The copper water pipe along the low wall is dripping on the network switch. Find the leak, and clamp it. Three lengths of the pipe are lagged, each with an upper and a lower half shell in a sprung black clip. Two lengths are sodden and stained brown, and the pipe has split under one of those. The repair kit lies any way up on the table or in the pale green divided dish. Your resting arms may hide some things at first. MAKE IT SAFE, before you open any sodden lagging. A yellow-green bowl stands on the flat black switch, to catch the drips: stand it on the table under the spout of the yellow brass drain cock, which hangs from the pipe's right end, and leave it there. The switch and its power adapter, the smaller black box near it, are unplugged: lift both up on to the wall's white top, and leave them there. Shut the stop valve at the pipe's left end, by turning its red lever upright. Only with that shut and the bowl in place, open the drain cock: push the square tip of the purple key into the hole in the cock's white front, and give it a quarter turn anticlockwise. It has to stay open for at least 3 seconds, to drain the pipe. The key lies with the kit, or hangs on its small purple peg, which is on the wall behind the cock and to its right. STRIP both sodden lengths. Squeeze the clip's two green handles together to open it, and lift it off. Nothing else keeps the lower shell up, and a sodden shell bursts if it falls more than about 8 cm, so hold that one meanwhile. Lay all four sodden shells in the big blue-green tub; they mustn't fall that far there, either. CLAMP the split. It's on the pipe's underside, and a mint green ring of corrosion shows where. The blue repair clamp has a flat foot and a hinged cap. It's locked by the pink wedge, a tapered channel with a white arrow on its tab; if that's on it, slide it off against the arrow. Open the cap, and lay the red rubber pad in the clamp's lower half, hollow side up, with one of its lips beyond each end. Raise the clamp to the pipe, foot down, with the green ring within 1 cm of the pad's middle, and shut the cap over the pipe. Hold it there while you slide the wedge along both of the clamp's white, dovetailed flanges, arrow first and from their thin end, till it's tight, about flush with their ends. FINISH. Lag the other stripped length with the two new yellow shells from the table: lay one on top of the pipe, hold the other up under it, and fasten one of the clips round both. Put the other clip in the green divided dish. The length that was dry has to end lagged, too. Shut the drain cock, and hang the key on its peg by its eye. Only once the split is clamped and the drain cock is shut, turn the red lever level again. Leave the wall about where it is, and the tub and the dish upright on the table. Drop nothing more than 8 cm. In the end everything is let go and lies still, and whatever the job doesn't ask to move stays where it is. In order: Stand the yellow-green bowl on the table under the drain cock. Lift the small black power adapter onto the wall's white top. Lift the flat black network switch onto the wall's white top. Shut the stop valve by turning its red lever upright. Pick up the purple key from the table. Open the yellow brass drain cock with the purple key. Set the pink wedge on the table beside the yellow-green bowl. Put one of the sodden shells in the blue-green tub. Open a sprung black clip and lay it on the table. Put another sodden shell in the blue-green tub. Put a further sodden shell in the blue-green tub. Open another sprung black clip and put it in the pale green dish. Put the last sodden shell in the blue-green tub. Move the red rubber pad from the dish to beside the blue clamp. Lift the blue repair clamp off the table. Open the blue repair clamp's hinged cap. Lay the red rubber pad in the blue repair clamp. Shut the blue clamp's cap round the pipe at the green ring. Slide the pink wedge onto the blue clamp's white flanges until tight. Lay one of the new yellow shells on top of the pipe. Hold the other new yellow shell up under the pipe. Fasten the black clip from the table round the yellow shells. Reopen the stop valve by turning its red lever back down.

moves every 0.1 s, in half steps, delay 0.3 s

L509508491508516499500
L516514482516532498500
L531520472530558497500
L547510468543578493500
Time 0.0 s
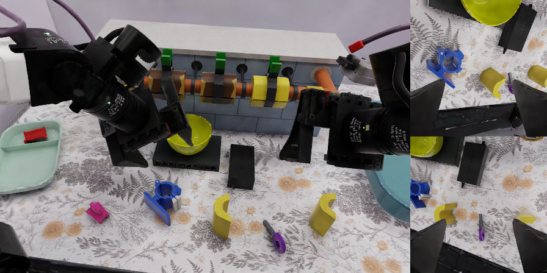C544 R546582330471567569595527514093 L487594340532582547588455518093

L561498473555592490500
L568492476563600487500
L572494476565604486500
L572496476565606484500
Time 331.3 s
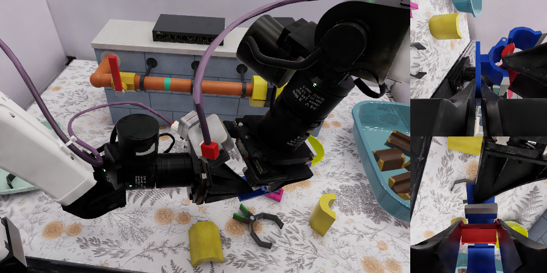C544 R525585318467594502465486593049 L524593320597514519516402489006

hold
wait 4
R502504500
R502504500
R502504502
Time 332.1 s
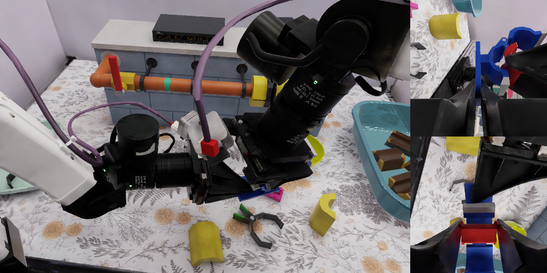C544 R525584319467594503465485593049 L524593320597513519516402489006

R500504504
R500504504
R500502502
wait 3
R500504502
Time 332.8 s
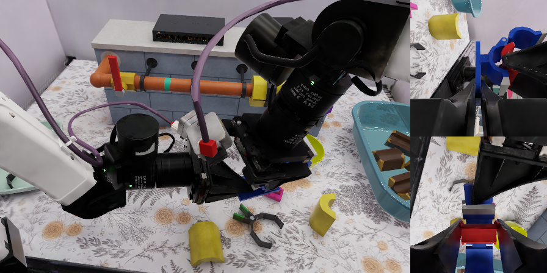C544 R525584319467594502466486593049 L524592320597513519516402489006

R500510502
R500514504
R500520504
R498524504
R498530504
R500528502
R500526500
R500522500
R500520500
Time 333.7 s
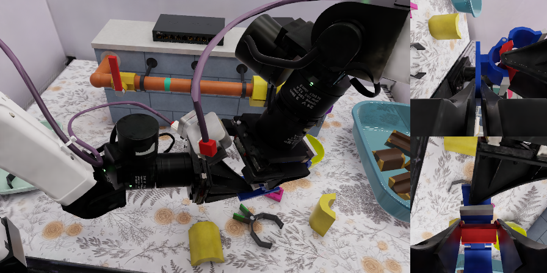C544 R525585319467594503466485593049 L524592320597513519516402489006

R500520500
R498518500
R498514502
R500508500
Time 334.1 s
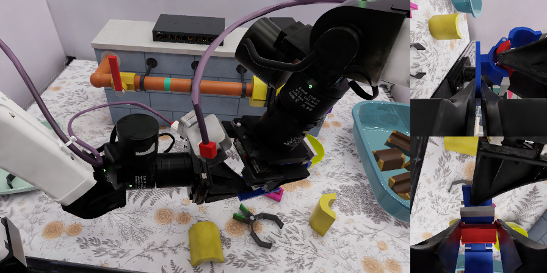C544 R525586319467594503466486593049 L524592321597513520516402489006

R502506498
R502504498
hold
hold
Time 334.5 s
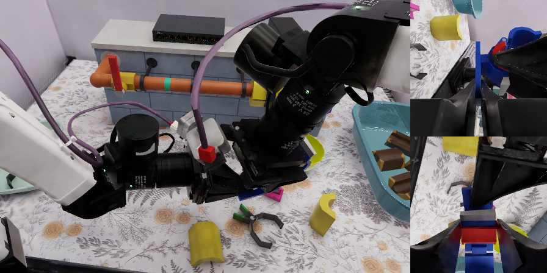C544 R525588320467594503466485593049 L524593321597514520516402489006

L500496498
R502500498500500500532 L500496498
R502500498500500500532
R502500498500500500530 L500496498
hold
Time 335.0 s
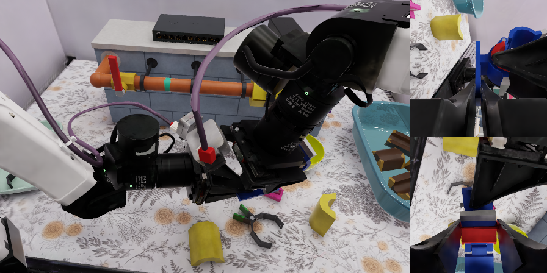C544 R525588320467594503466485593049 L524593321597514520517402489006

R498496500 L498508500
R498496502 L498510500
R500496502 L498510500
R500496502 L500508500
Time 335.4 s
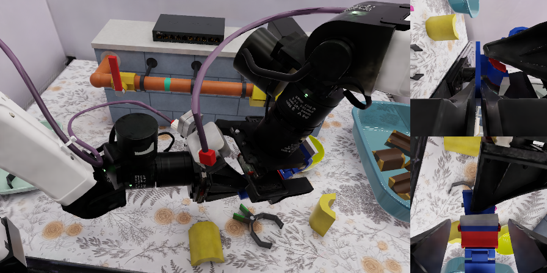C544 R525589319467595502466486593080 L524591320597511519514402488006

R498496500 L498508500
R498496500 L498510500
R500496502 L498508500
R500496502 L500508500
R498496500 L500506500
R502470500502500504500 L500504500
R504442500505500506500
R510426497505500506500
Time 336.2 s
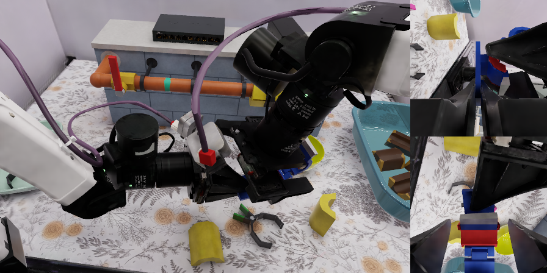C544 R525589319467595502466486593080 L524592320597512519515402488006

R515418494
R509436505
R498452516493500493500
R468456550491500495500
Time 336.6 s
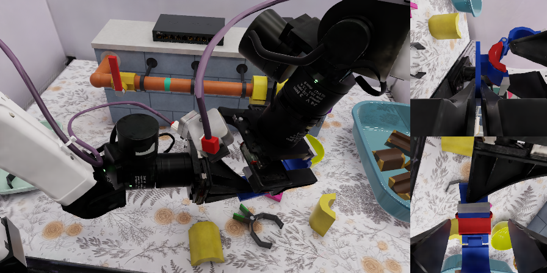C544 R525584320465594505466483592080 L524592320597513519516402489006

R442464575491502495500
R433464596495508509460 L480524502491484507494
R432462605501516522460 L460548505483468514494
R440460610504526536460 L447560514476450517494
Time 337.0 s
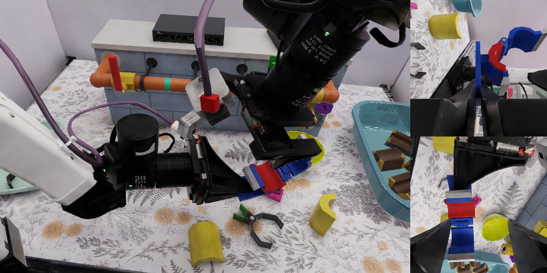C544 R522572326463593508467479592080 L524592320597513519516402489006

R439454616505534546460 L447556526474440515494
R433454620508538553463 L448548542473430513494
R428454627509538559481 L446548553473424513494
R426452627509540561500 L442548555473422513494
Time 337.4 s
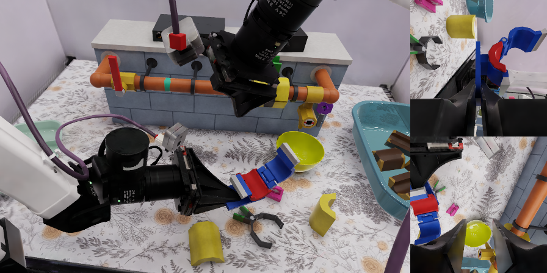C544 R513566343455588513477475594028 L518599319593521530523403498006

R423446634511540563500 L436552558474420515494
R423442636513540563500 L431542568475422511494
R423440638516540565500 L426532577479424508494
R432458623512532553500 L416532576483434510494
